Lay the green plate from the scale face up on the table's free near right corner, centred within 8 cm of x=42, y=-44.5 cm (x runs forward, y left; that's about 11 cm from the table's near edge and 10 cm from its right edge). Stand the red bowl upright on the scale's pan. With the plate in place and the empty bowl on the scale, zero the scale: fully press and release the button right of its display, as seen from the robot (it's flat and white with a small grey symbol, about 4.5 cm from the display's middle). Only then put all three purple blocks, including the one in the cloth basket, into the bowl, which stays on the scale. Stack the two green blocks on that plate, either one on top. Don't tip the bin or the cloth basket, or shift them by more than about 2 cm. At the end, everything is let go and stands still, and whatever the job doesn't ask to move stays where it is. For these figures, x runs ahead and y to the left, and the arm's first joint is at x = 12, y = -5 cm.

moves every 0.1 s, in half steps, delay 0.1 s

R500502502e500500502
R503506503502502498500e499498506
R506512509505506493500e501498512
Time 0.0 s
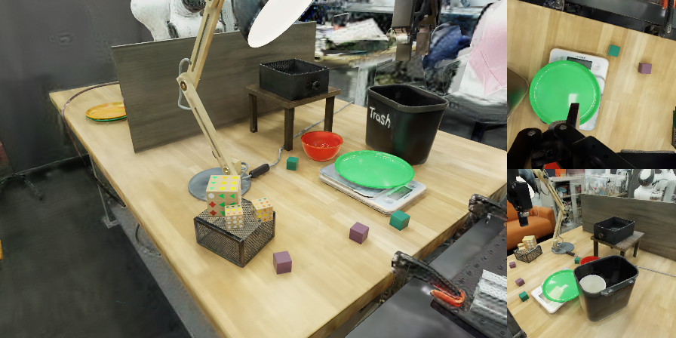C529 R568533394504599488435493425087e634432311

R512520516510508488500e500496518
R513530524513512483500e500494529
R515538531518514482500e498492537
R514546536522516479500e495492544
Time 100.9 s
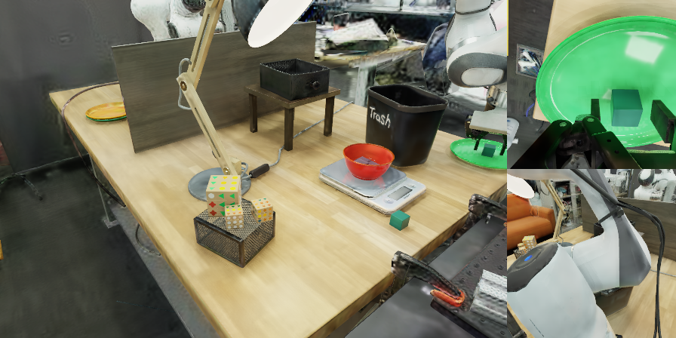C529 R654603449523592533418500557052e589459387

hold
hold
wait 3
R492476490
R482452475
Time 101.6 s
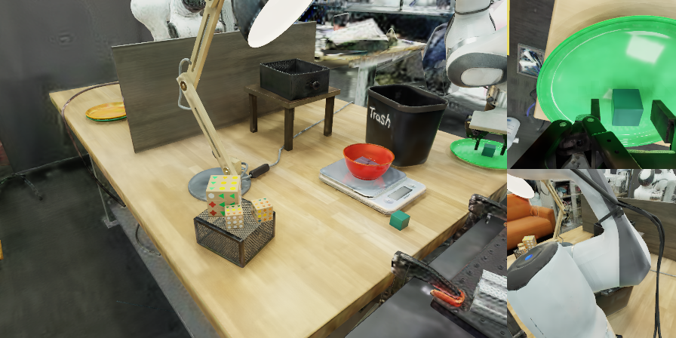C529 R654602449524591533418501557052e590458386

R460442456500490502500
R437440438497478507500
R432448431498474509500
R425468422494470510506e494436419
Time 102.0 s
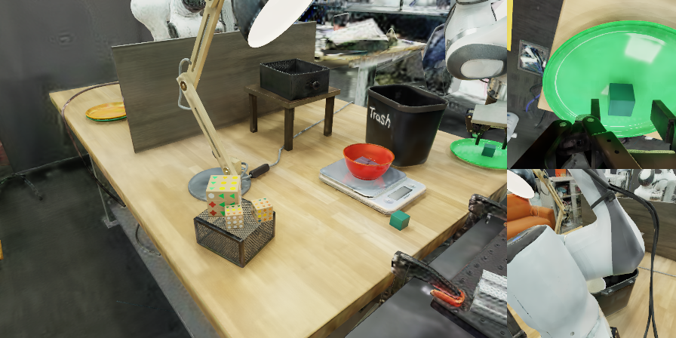C529 R649596445522592533414502552052e590453381

R423484419492468510506e488448427
R417500420492466510505
R412512419488464513500
R412518419488462513500
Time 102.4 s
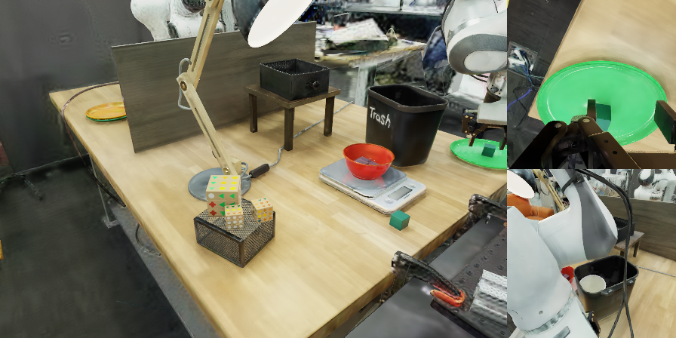C529 R639595435516594531408503538058e589447373

R422516427488466513500
R422514427485464514505
R420514425482462512505
R429510438484470512500e513474464
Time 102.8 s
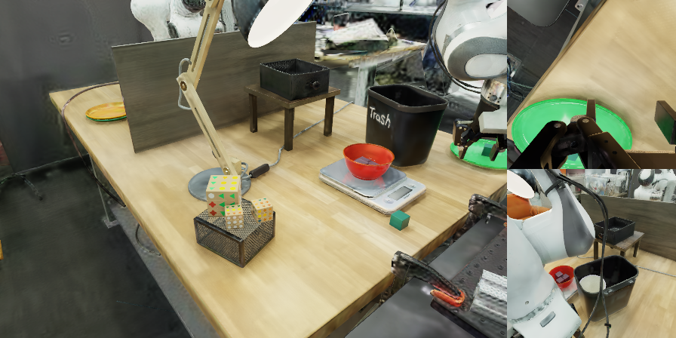C529 R631597428510596527403503523061e588445369

R426508432480472513500
R422508427476470511500
R416508418470466511500
R415506412467466509500
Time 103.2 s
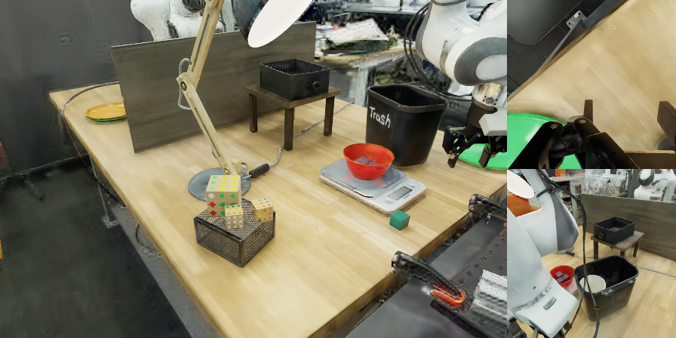C529 R622599421504598518400503504064e589442365

R414502408465466508500
R414498406464468506500
R415494404462468502500
R417490404461470498500
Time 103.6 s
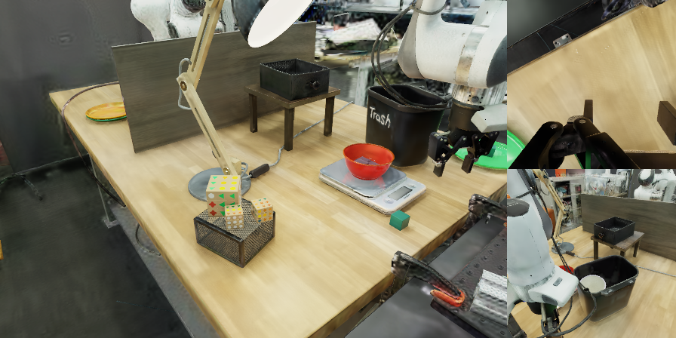C529 R608599412501600501402501479064e591438358

R420488405462472496500
R421486409463474492500
R443488427472482494500
R445486434474484491500
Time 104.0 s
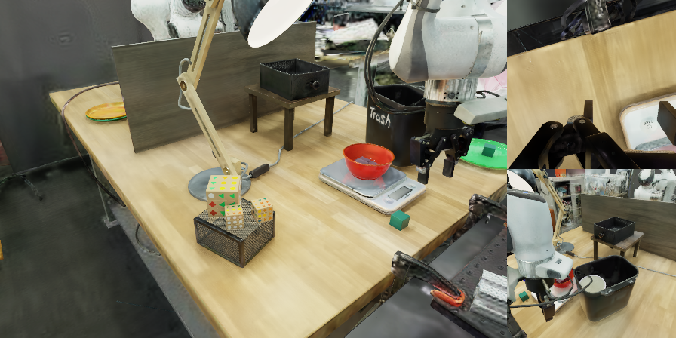C529 R594597403506599487408500461064e590436351

R442484441473482490500
R446482449475484489500
R438480450477482487500
R436478451476482485500
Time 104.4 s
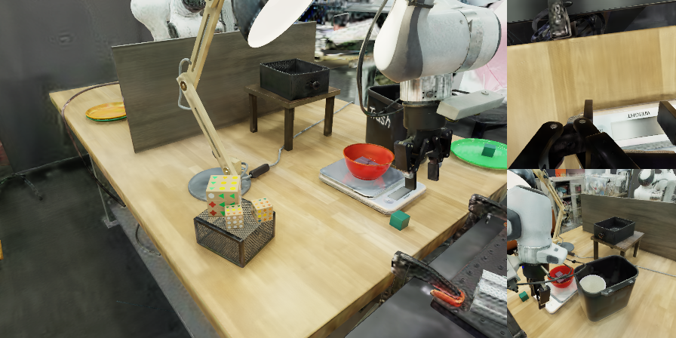C529 R586596397511597479413499450064e589435347

R443480453478484484500
R448482458480484482500
R459488462481484480500
R468492466483486479500
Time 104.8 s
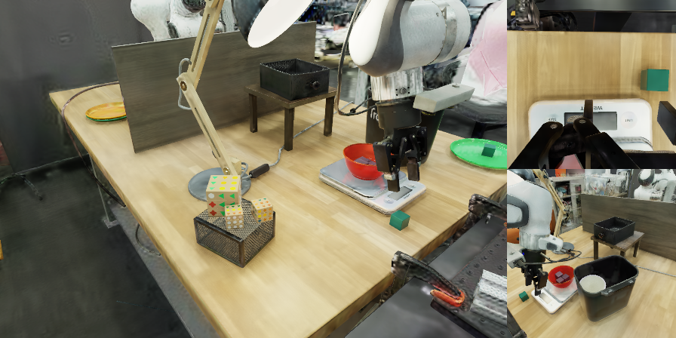C529 R573592391517594472421496439064e586435343

R477496472485488479500e455520490
R491500477489492480500e459518491
R500504480489494480500
R508508480489494480500
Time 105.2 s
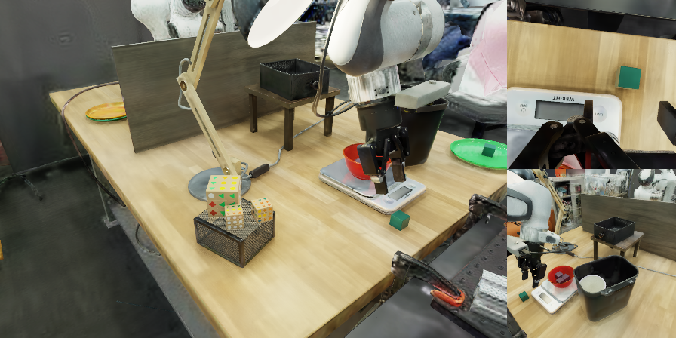C529 R567592388523593470426496433064e583437342

R512510481489494480500
R512512481489494480500
R513512483489492480500
R513512483489492480500
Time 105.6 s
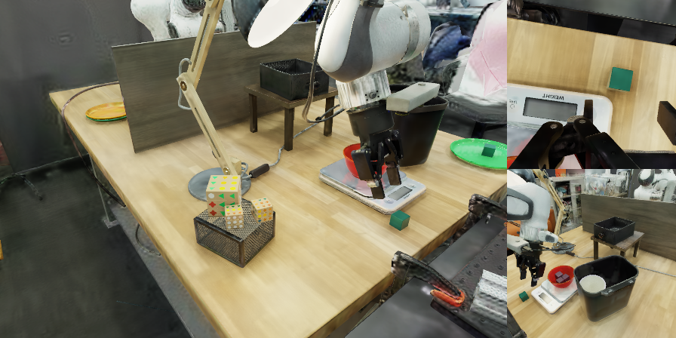C529 R565592386528591469430497429064e579438341

R515510486490494482500
R518508490492498483500
R521504493493500487500
R523502495494502489500
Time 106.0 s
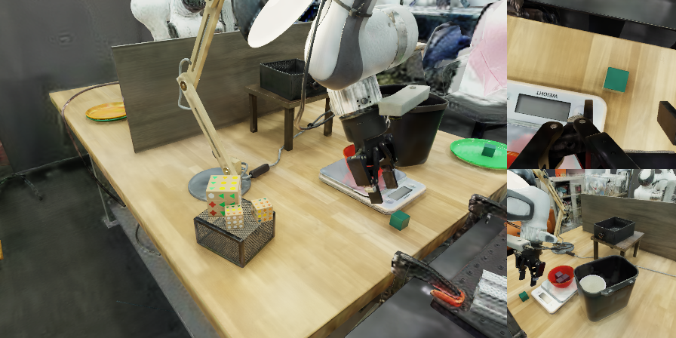C529 R564594385533589469433499426064e576440341

R523500493494502489500
R523500491494504489500
R520500496494502491500
R514502499496502493500
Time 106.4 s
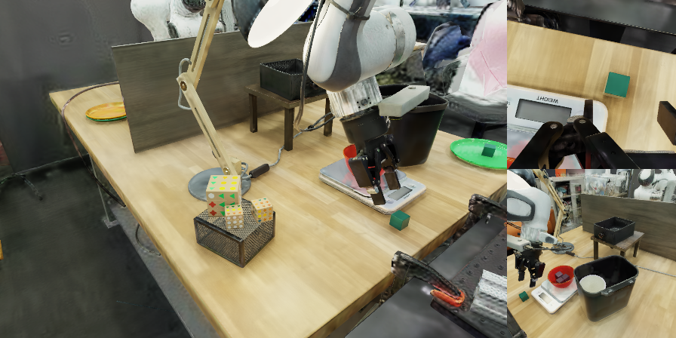C529 R565594384535588467433499426064e575441341

R509500502
hold
hold
hold
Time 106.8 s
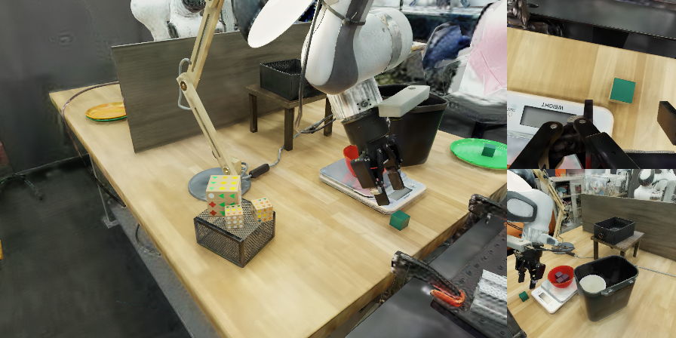C529 R567594384538586466432500427064e573442341

R497498497
R497498497
R497498497
R497498497
R497498497
R497498497
R497498497
R497498497
R497500497
R497500497
R499500496
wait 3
R506516489500508502500
R511532483500514502500
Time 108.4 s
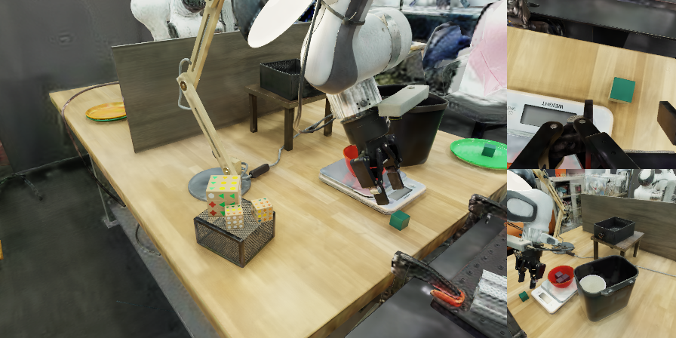C529 R566594384537586466432500427064e573442340

R515536484500516500500
R518544490502510500500
R520546498
R520548500
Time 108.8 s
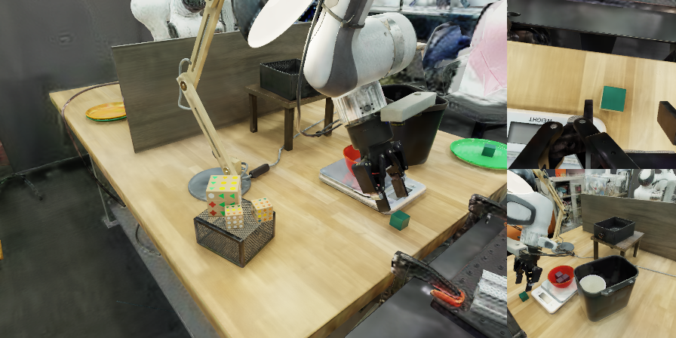C529 R567596381533586461427498432064e572443341

R519546502
R515538505
R516536507
R516536507
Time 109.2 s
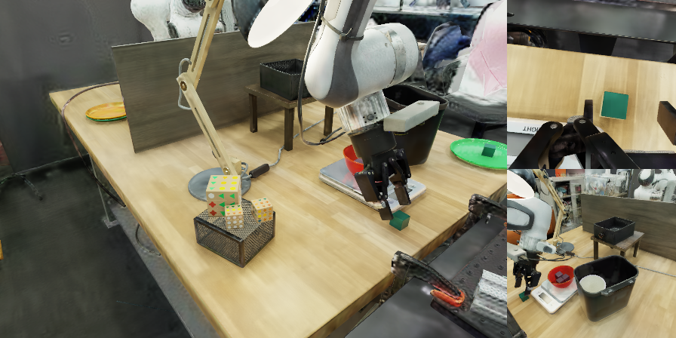C529 R568600379534586461427498432064e569444341

R515536505
R517536504
R516532507
R514528509
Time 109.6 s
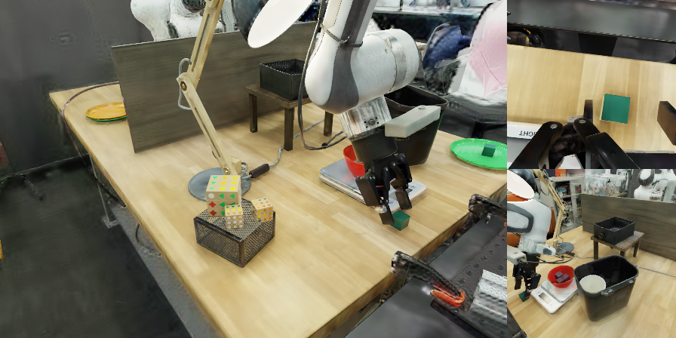C529 R569602378533586461426498432064e568445341

R512524510
R510522510
R510518508504498499460
R508512507502500500460
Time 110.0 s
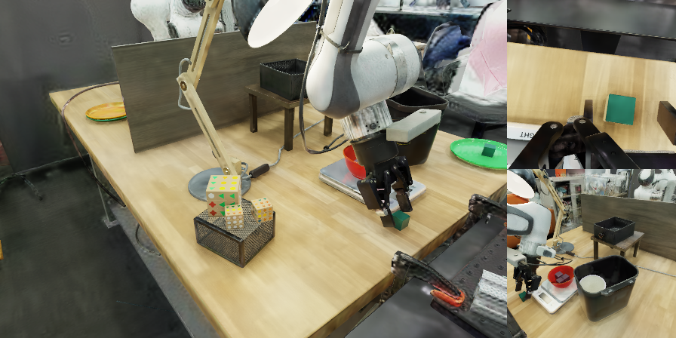C529 R570604379534586463427499432062e567446342

R503506503502500500460
R500502502500500500460
R498498500500500500460
R496498499500500500469
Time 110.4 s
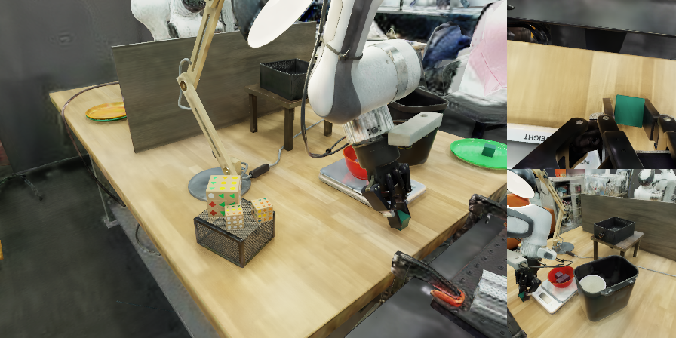C529 R571605379534586463427500432026e566448342

R496498501500500500474
R496498501500500500474
R496498501500500500474
R496498501
R496498501
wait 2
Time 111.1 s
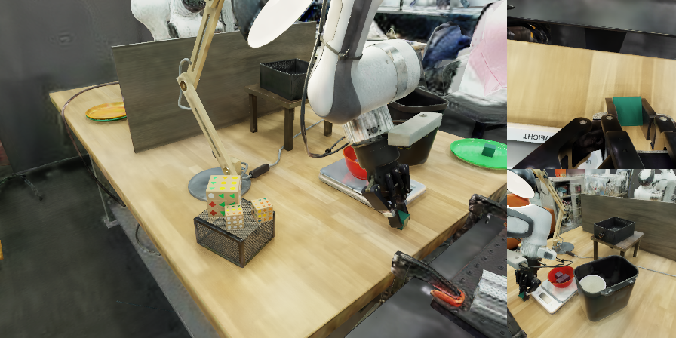C529 R571605380534587463427500432026e566448342

hold
hold
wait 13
R502468498
R502438500
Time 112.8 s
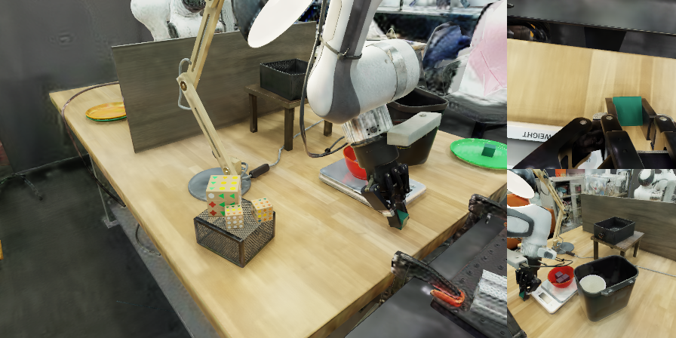C529 R571605380534586463427500432026e568446342

R513398512497502505490
R523368520494504510490
R546360533489506517490
R564362539486508520490
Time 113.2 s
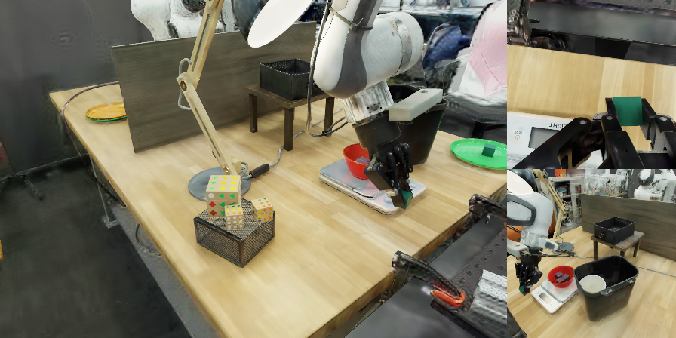C529 R574590386537586463428501430026e578440342

R578380548484510522490
R581396554482510522490
R574420555484508522490
R564434560488504519490
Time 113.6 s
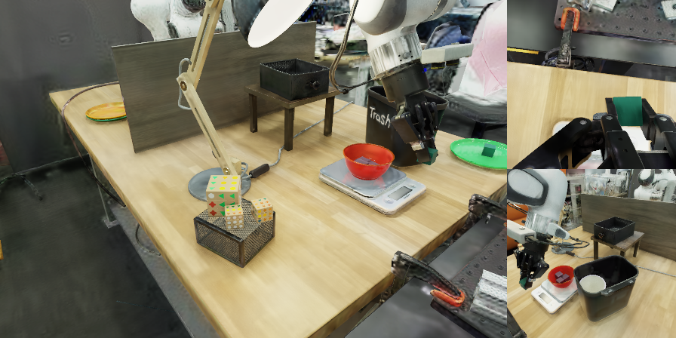C529 R585575393529585456425491434026e598432346

R561444564489502515490
R544460550492498508490
R547466555493498506490
R553468562493498506490e455512518
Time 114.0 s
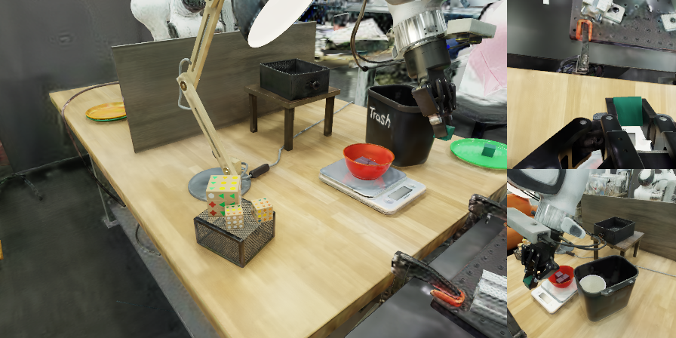C529 R594567401520584450424481438026e606431348

R563468572491500504490
R553476562493500504490
R555482566492498502490
R558488567492498502490
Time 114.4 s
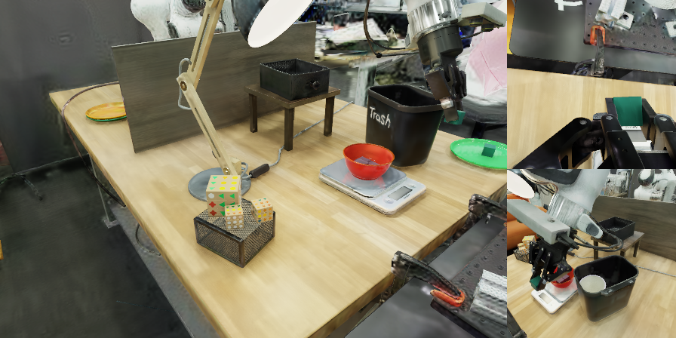C529 R601563408517583447424476440026e602432350

R565490574490498500490
R555494562492498500490
R559502565493498497490e438542561
R562508566495496497490e449546565
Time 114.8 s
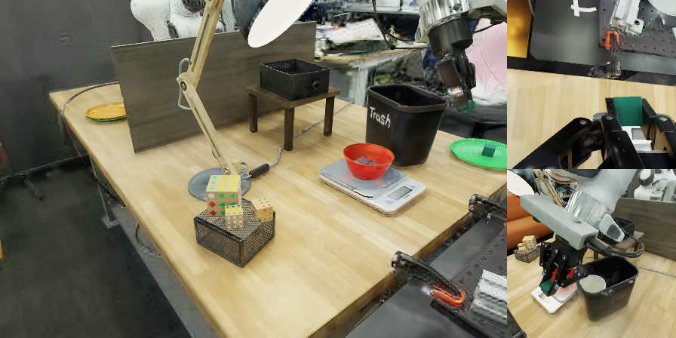C529 R611560416515581444424473441026e594436356

R567510573
R554510560
R558516561
R560524560498498498490
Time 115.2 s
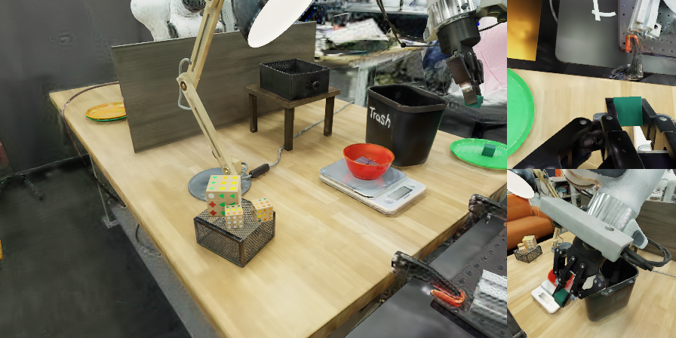C529 R619561424516581443423474441026e590441363

R568530567500496498490
R557526555
R560534556503496495490
R562542558505494495490
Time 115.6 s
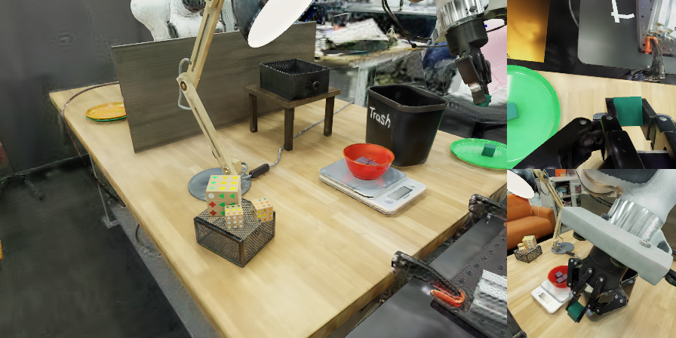C529 R627563430517581443423475441026e588445370

R570550565509494494490e496544558
R560546556509494496490e501538549
R563552556511494495490
R566558557513492493490
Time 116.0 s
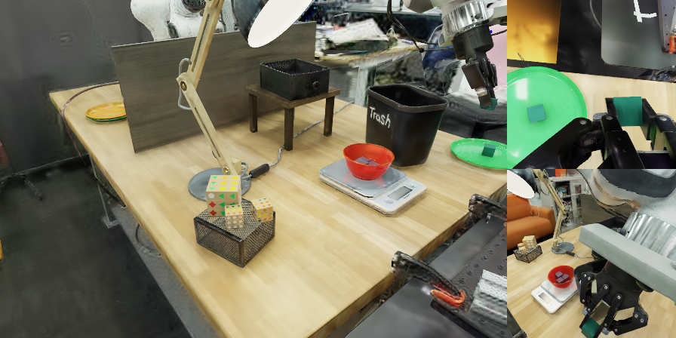C529 R637568436520582446422480440026e587450376

R571564560515492493490
R556556551511492494490
R555566547513492493490
R554574550514490491490
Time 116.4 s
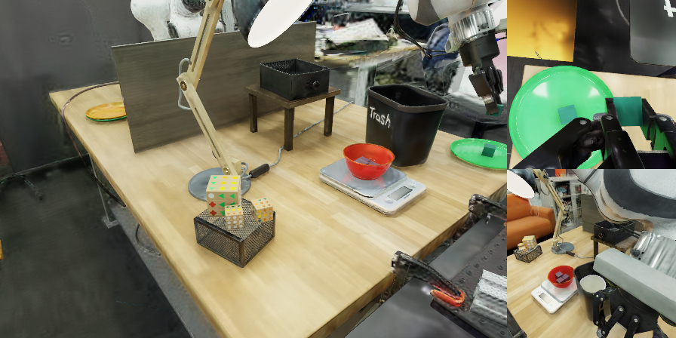C529 R644573441524583450423486438026e587454380

R556582549516490490490
R548572541515490493490e504538538
R537572531511492495490e505536534
R528566523510494498490
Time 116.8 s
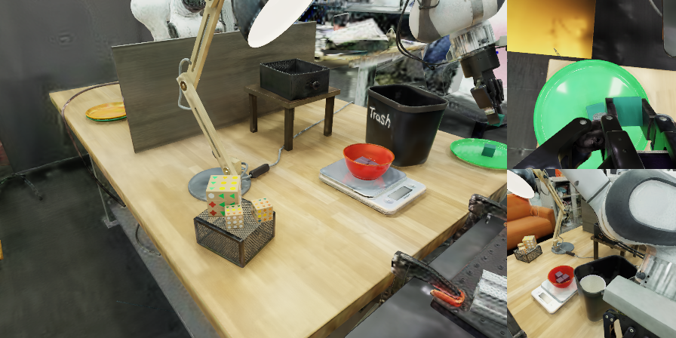C529 R651582446530585456424494435026e586459385

R520560518508494498490
R516556515508496498490
R511550514508496498490
R511546512508496498490
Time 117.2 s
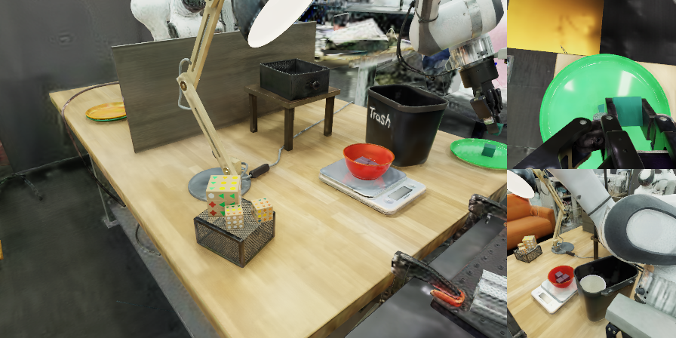C529 R653588447532585459425496434026e586462387

R511542512508498498490
R510540510508498498490
R512538508506498501490
R512538508506500501490
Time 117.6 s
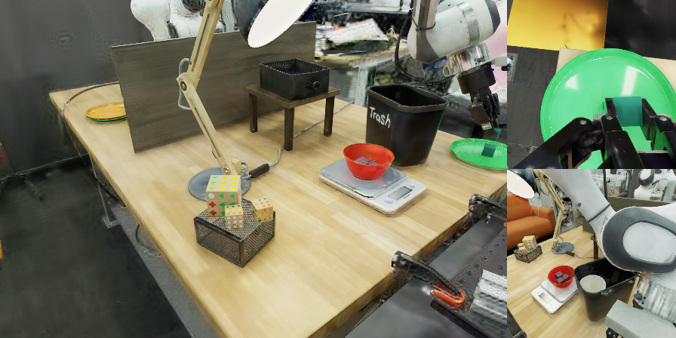C529 R653592448534585460426498433026e585464389

R511532506506500501490
R510526506506500501490
R508522507
R506520507
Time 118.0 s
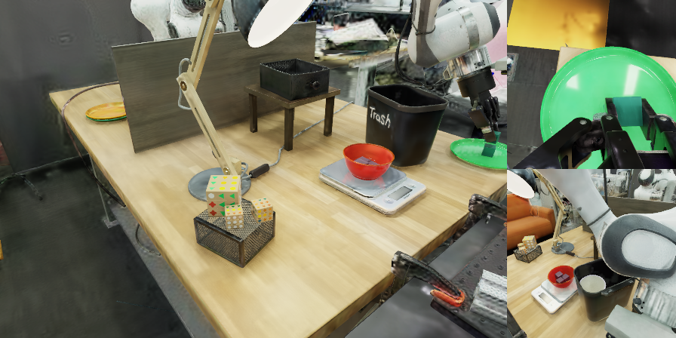C529 R654594448534585461426498433026e585465390

R506520507
R508520507
R507518503
R506512501
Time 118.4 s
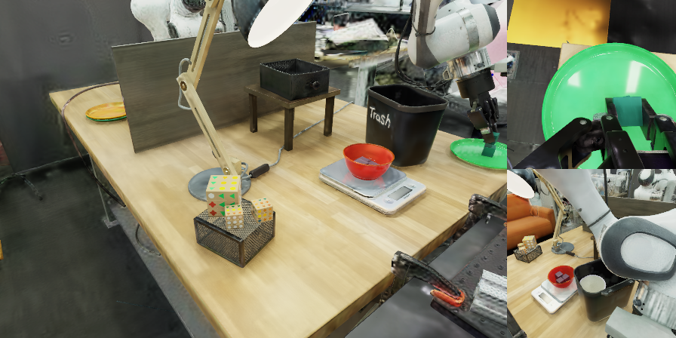C529 R654595449533586462426500433026e586466390

R502506500
hold
hold
hold
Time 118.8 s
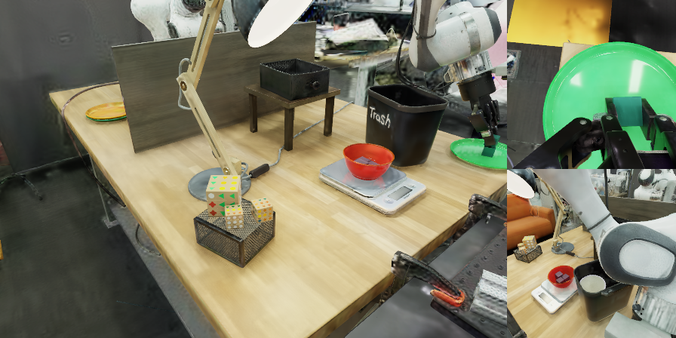C529 R654597449534587463426500433026e586466391

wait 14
R502498500500500500527
R502498500500500500527
R502498498500500500527
R502498498500500500519
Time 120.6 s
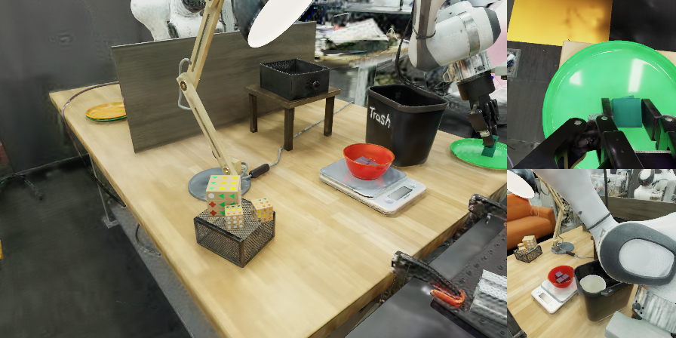C529 R654596449534587463426500433038e586466390

R502498498500500500510
hold
hold
hold
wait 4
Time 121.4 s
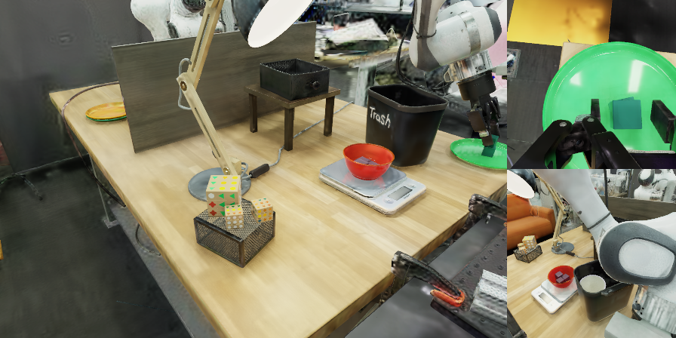C529 R654596449533587463426500433052e586466390

R500480500
R500460500
R492434510500500500513
R481416515498500500513
R477414515496500499520
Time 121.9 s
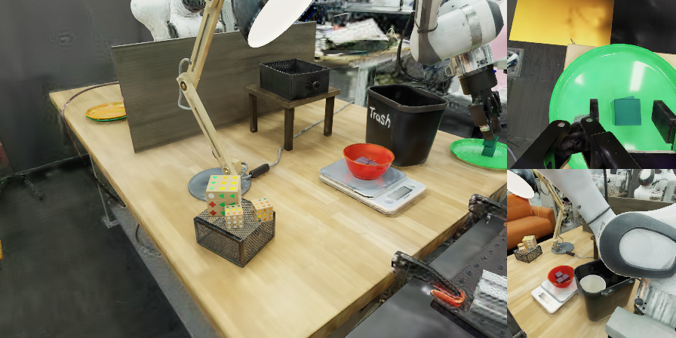C529 R654591450533587464426501433059e585464388

R477420517496500499510
R485444514495500497509e515474486
R496466509e513486495
R501482506497504495500
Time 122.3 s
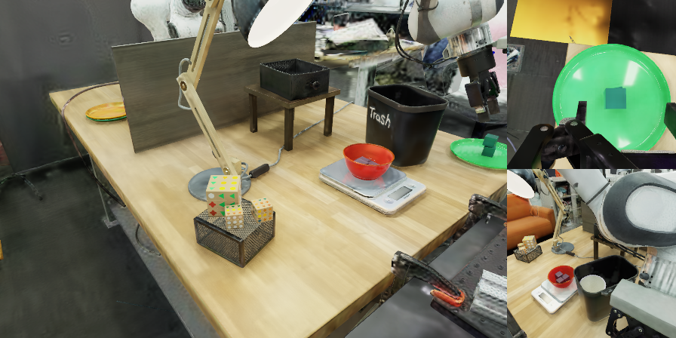C529 R651581452532588465427499431074e586458384

R503492503497504495500
R505494503497504495500
R505494503497504495500
R503496505497504497500
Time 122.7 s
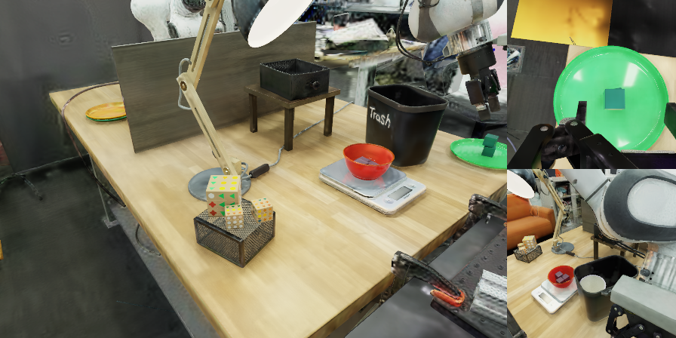C529 R651580452533587464427500432074e587457384

R502498508
R502498508
R501500504
hold
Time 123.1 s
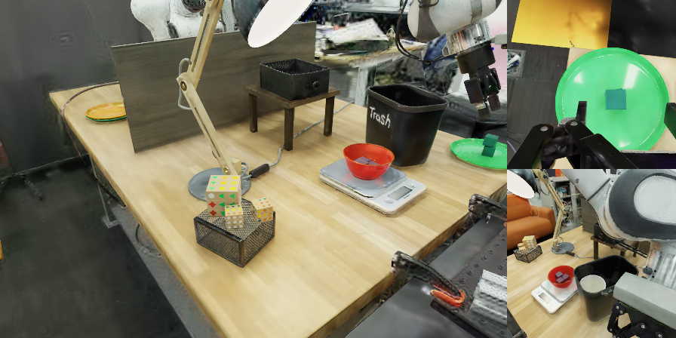C529 R651580453533587463426500433074e587458384

hold
hold
hold
hold
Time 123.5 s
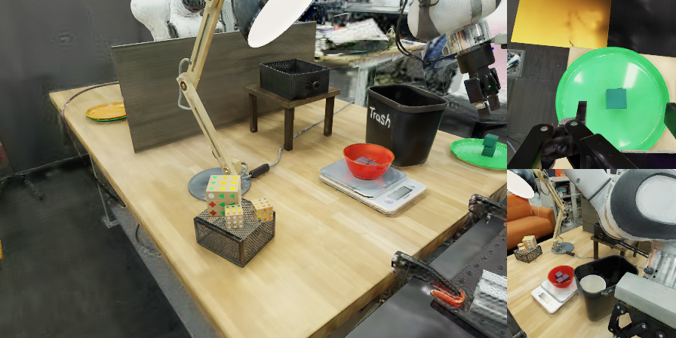C529 R651580453533587463426500433074e588458384

hold
hold
hold
hold
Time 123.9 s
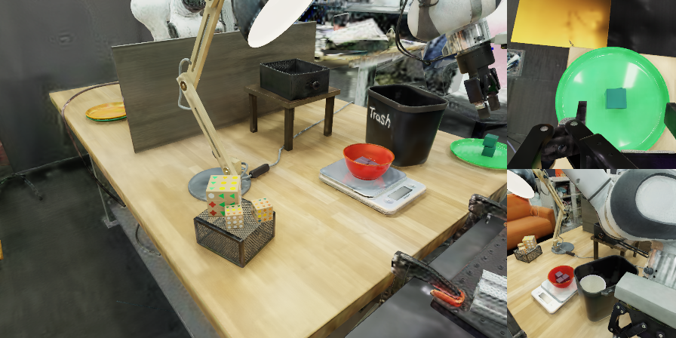C529 R651580453533587463426500433074e588458384

hold
hold
hold
hold
